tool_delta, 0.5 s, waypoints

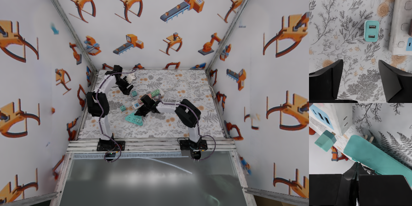R -139 891 395, -64 76 14, 53 56 -64, 0. L -226 846 587, 39 89 24, 54 -1 -84, 69. Camera 943, 1 87 48, 100 -1 0

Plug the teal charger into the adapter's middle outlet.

R503506502497501500500 L541520524497499504501
